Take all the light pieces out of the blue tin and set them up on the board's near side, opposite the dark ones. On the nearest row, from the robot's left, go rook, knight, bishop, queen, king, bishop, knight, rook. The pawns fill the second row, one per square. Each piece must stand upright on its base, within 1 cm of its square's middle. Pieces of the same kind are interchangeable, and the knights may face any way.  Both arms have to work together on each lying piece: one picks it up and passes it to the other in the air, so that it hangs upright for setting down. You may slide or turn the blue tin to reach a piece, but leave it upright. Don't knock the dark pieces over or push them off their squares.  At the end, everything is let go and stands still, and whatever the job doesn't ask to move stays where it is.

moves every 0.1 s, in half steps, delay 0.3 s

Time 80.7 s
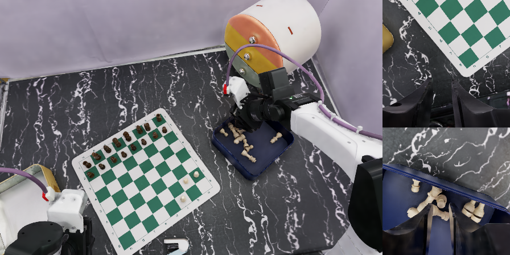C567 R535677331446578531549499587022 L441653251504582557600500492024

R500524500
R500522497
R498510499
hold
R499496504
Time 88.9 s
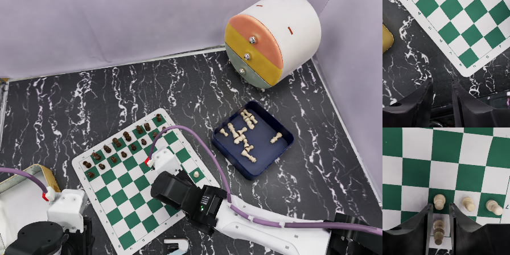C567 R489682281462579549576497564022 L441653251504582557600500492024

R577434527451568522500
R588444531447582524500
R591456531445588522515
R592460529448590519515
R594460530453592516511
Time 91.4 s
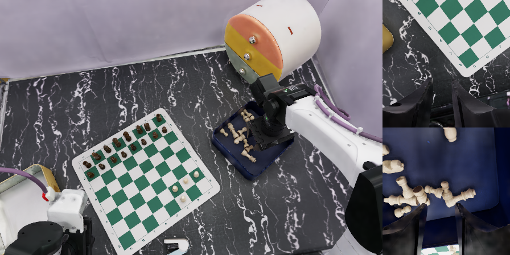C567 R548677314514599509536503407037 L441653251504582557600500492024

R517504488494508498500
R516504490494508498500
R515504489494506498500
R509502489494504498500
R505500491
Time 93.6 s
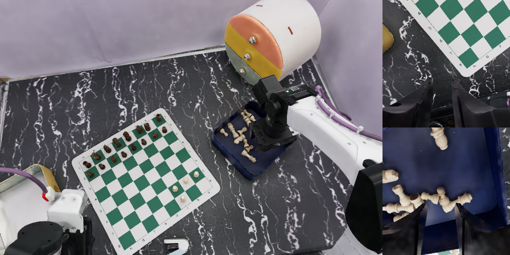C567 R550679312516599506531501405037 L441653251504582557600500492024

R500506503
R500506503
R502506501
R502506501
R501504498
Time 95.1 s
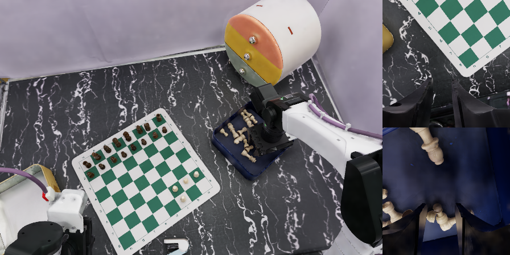C567 R550687312516599505530500405037 L441653251504582557600500492024

hold
hold
R500502500500500500463
R500502500500500500463
R500500500500500500475
R500500500500500500490
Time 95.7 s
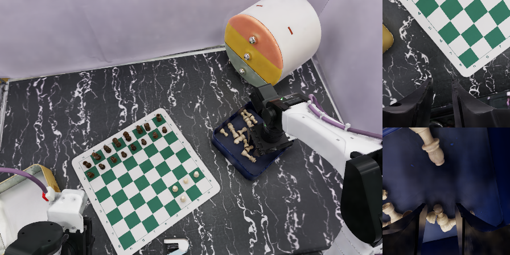C567 R550687312516599505530500405031 L441653251504582557600500492024

R500500500500500500490
R500500500500500500490
R501492496497500500490
R502484494496500499490
R504464501497494500490
R504444511500488500490
R521438522500466500490
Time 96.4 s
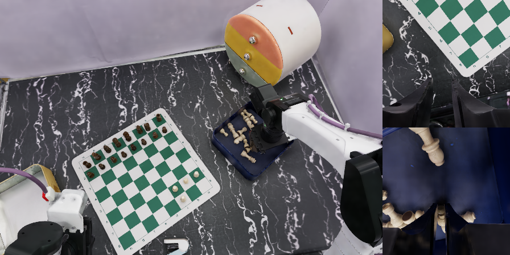C567 R550687312516599505530500405010 L441653251504582557600500492024

R535438526500444500490
R544466531504446501490
R542488537509456502490
R521508531510470503490
R506524521507480504490
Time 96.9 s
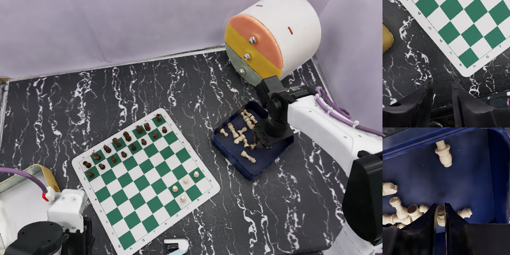C567 R554682314516599505541498409010 L441653251504582557600500492024

R496530505503486503490
R495528496499490502490
R494516498499492502490
R493504505500494503490
R493498505502494504520
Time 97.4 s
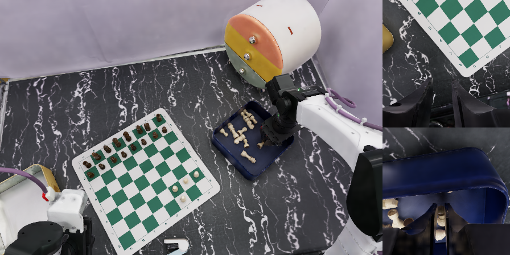C567 R559685316516598508552499414010 L441653251504582557600500492024

R493496505502494504520
R493496505502494504518
R493496505502494504500
R495496503
R493496502
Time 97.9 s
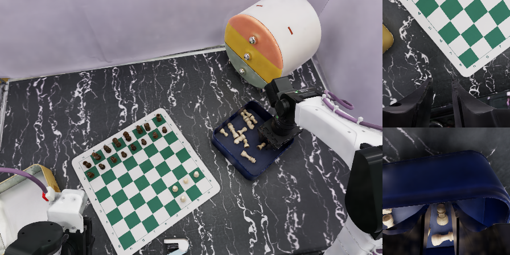C567 R559687316516598508553498415028 L441653251504582557600500492024

R493496502
R497488497499500502500
R499480494
R500460490497500497500
R500438490
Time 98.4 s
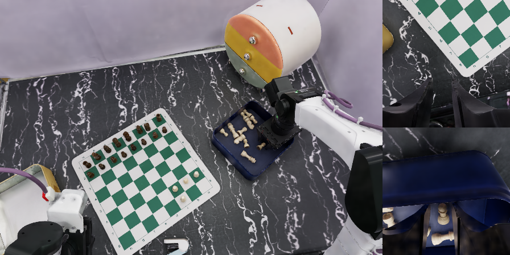C567 R559687316514599508555499416029 L441653251504582557600500492024

R493424496509504489500
R485414506521506481500
R475430503527504476500
R462448500532502474500
R471470497525502479500
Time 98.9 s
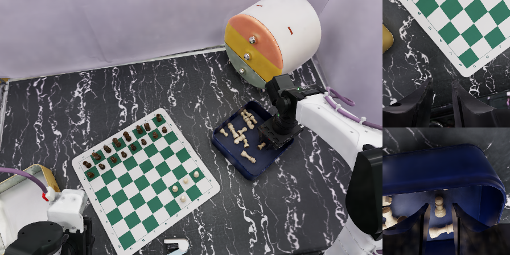C567 R559684315516599506554497416029 L441653251504582557600500492024

R489488491515504484500
R505490497510508488500
R510486503509508492500
R508482506511506493500
R508484506509506495500
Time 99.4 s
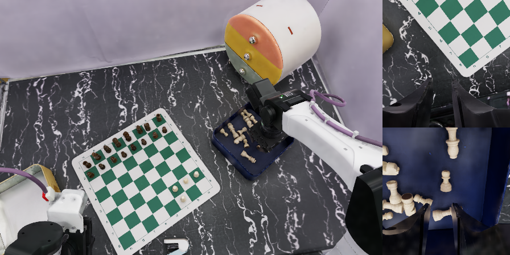C567 R552679312525596516558499418029 L441653251504582557600500492024

R506484505509506495500
R507484504509506495500
R507484504508504496500
R503484503507502498500
R500490503
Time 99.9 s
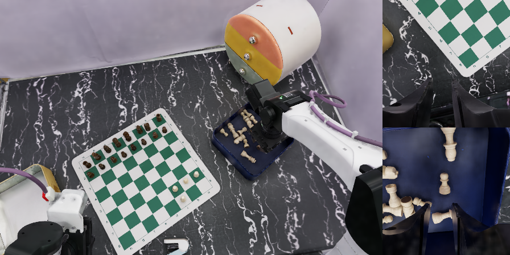C567 R553679313526595516556499417029 L441653251504582557600500492024

hold
R497504497
R497504497
R498504499
hold
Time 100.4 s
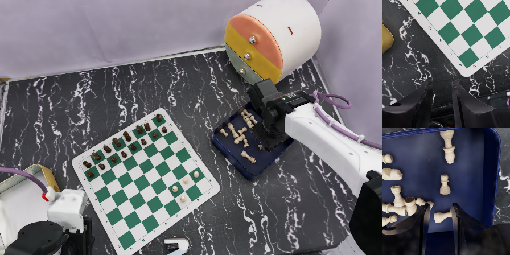C567 R553677313528594519554501416029 L441653251504582557600500492024

hold
R504502501498496499500
R510502500498490499500
R510502500498492499500
R508502499497492500500
R505506504
R503512505502496501500
R506520502499498502500
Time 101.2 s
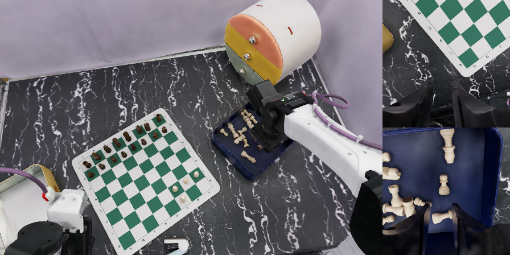C567 R553678313528594520556500417029 L441653251504582557600500492024

R507526498
R506518499
R504514501
R506510502
R504510501
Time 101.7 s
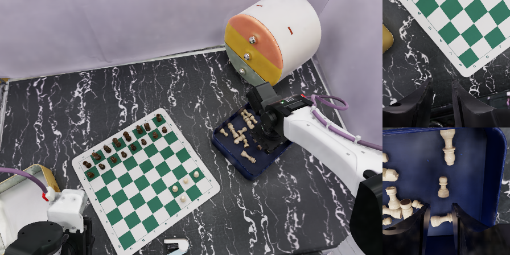C567 R554680313528594520557501418029 L441653251504582557600500492024

R506508499
R504508498
R501514498
R499518502
R496528502
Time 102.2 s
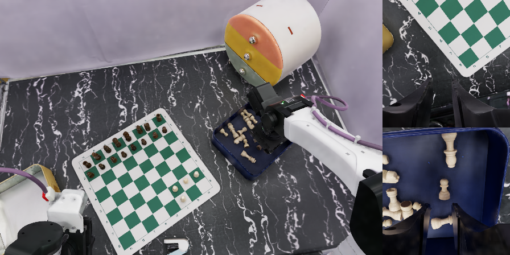C567 R554680313528594521558502418029 L441653251504582557600500492024

R495536503499500502500
R497536497
R499530494497500500500
R497518497
R496510502
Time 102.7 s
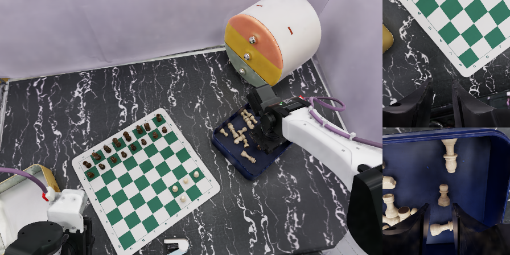C567 R554684314528594520558500418029 L441653251504582557600500492024

R496506502
R497504500
R497504500
R497504500
R497502500
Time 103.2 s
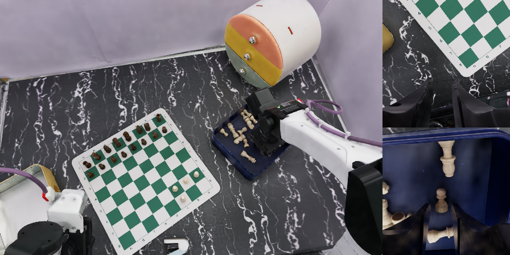C567 R555686313528594520558500418029 L441653251504582557600500492024

hold
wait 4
R499498502500500500471
R499498502500500500471
R499498502500500500481
R497498503502500501486
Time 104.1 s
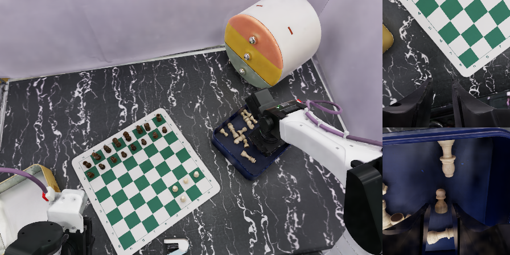C567 R554687313528594519558499418024 L441653251504582557600500492024

R497498503502500501486
R497498503502500501486
R499490502500500500490 L511498506498506496523
R500482497498500499490 L521498512496512492523
R502454494494500498490 L544496528492524481518
R506432484488500495490 L563488544493536474500
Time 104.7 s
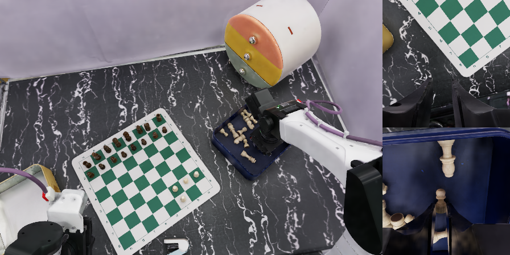C567 R554687313528594519558499418014 L441653251504582557600500492027

R501408477484490500490 L578480559495544465500
R496398471481482505490 L586476565496548461500
R482410465476458517490 L588476567497550456500
R470422465474440528490 L588474567497550456500
R464442462474422538490 L586474565501548454500
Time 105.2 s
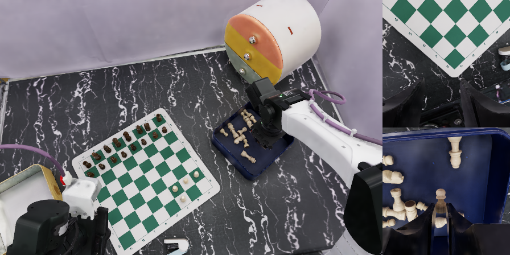C567 R553678315527595517559498419014 L448655255520586547597488480045

R456454462476414545490 L587472564502548453500
R455462463479410548490 L586472563504546451500
R453464466485408550490 L586470563505546450500
R451468468489410551490 L584470561508546449500
R451476468492410553490 L583468560510544446500
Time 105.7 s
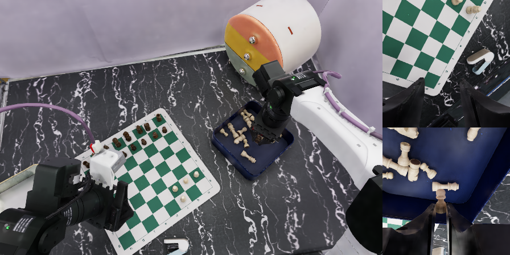C567 R547668312505599509583501445014 L462654267549581532584464460045

R453482469497412554490 L584468558512542445500
R453482469501412558490 L584466558511542442500
R452480471507414560490 L585464557511540442500
R449476474513416563490 L585462557513540440500
R448474475519420568490 L586460553517540439500
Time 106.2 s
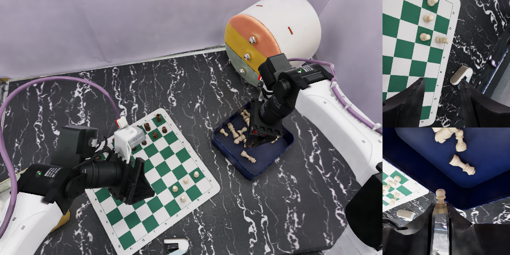C567 R540664308474597499596525491014 L475654279574565517562445444045

R448472475523424570490 L585458554518538437500
R448472475528428573490 L583454553519538436500
R448474475532430575490 L585450554519536436500
R446478471535434578490 L582442557524532437500
R447478470538436580490 L578434559526528436500
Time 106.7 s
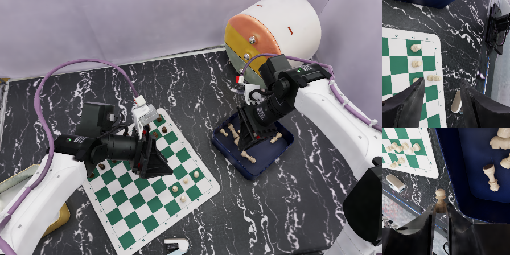C567 R533661304447584488576554536014 L487654293592540506533433433045

R452480471536446573490 L574444542521526442500
R456480474534454569490 L569462520515524447500
R468486476522470552490 L575494507503520458500
R477490478512480536490 L585524497497516466500
R484494482504490524490 L592530482496514476500
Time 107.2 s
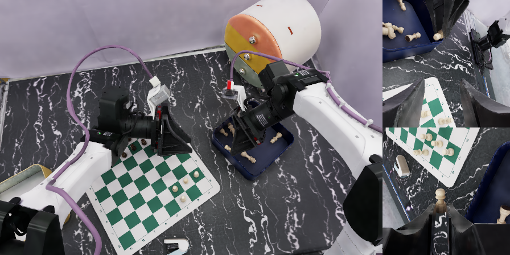C567 R526658301425562478534565568014 L500649305600510498505436424045

R487492484500494518490 L592520472500510484500
R489494485497496516490 L575490471505506488500
R491494485497498513490 L555466480510500490500
R491494485497498513490 L535470492509498492500
R491494485495498512490 L522476502507496495500
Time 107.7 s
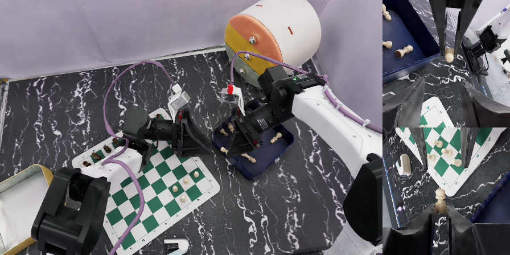C567 R523658299420554475518562576014 L514658304599497489490432427045

R492492488497498510490 L515480504504496495500
R494488495499500507490 L513482503
R495492496 L509482505
R497494497 L509484505
R498494499 L509484505
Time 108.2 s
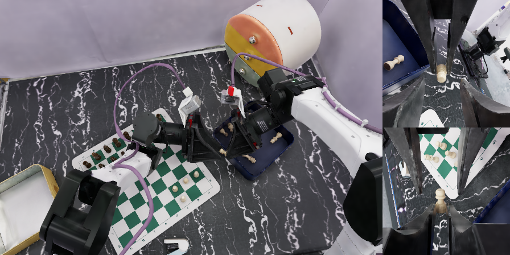C567 R522658298418550474514564576014 L519656301599495487487435425045

R500494500 L510486503
R500494500 L507486504
R501494498 L506488502
R501494498 L504490501
R501494498 L502492501
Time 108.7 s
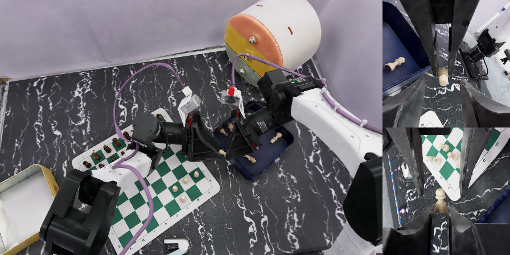C567 R522658298417548473513564575014 L519656302599494489487435425045

L500494500
L500496500
hold
R502504501
R502504501
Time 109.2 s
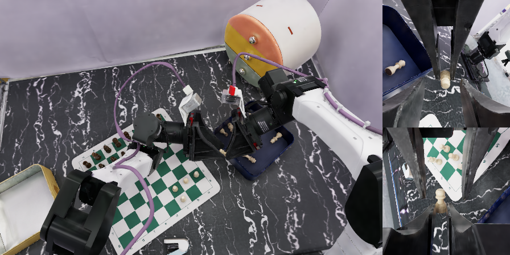C567 R522657298417548474513564576014 L520655302599493489487435425045

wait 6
L498494496502502501488
L498492493502502501488
L498492493500502500460
L498492493502502501463
L498494493502502501474
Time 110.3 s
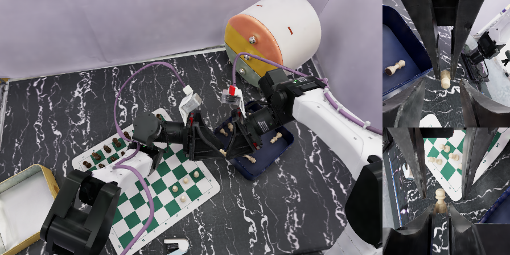C567 R522657298417548474514564575014 L520655302599493489487435425041

L498494496502500501491
L498496496502500501491
L498494496500500500491
R500500500499500502519 L498496496
R500500500499500502519 L498496496
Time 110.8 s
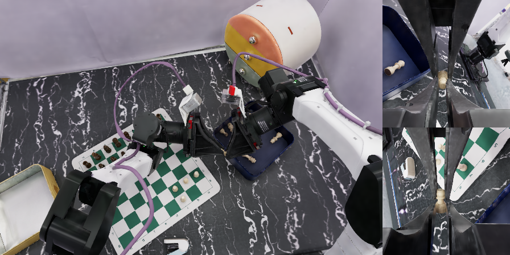C567 R522657298417549474514563576014 L520654302599493489487435425010

R500500500499498502517 L498496496
hold
L498510499
L498514499
L500512500
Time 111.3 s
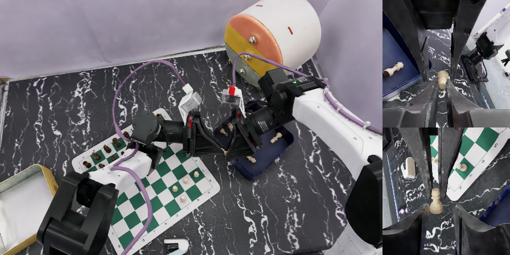C567 R522657298417549474514563576032 L520652302599493489487436424010

R505494504498502499500 L489506504
R512488502494502498500 L477502509497502503491
R525490513494510482500 L454518509499500514491
R540496527493520468500 L437532505501498527491
R549512541489540444500 L405552464511500550491
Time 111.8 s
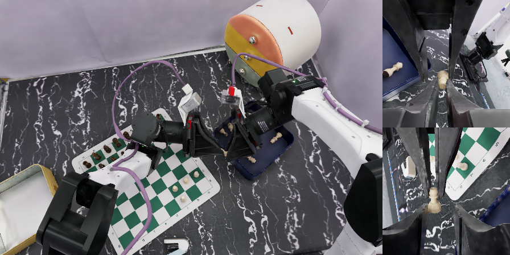C567 R522657298417549473513564576032 L520652301599493489487437424010

R557526547487556425500 L385564419523506570491
R558530550489570416500 L387564407537504584491
R555522556499578416500 L381572405544498601491
R554512560511584421500 L366576398550496616491
R550502559520584426500 L353568392557496627491
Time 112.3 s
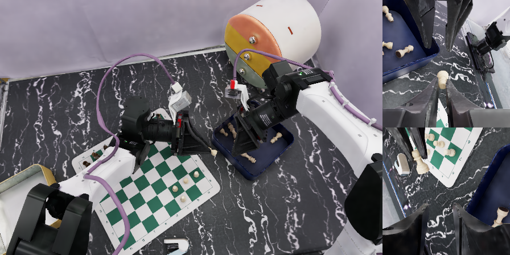C567 R528659302427565479538564567032 L511654302599507492498439421010

R550504556526588431500 L345560389558496631491
R554510554528592435500 L350558393552498628491
R555514553533596441500 L387568410537504600491
R556510558540598445500 L419584426519504578491
R541514554544580459500 L447598451508504550491
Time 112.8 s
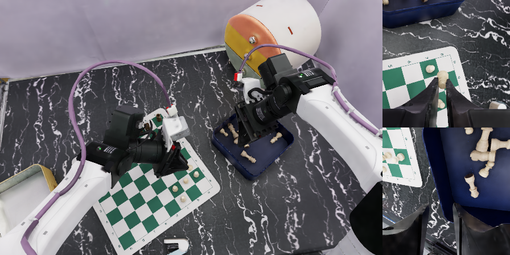C567 R536663309460591505584535541032 L495659291583554511532470410010

R528518551545564470500 L470590473504504529491
R517534540538542482500 L483568489503504515491
R512546533532528490500 L491550495502504507491
R511540524524520493500 L497532500
R510530516516514493500 L500524500
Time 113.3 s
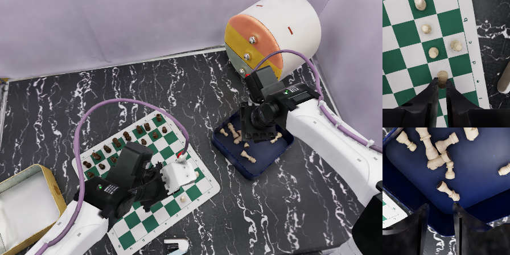C567 R542671313495596526600504504032 L484673276556581518536495407010

R507512516515512494500 L503516503
R507506516514510496500 L503516500
R507506514512508495500 L503518497494504501491
R508504512511508493500 L503518497494504501491
R508502512511508493500 L503518497494504501491
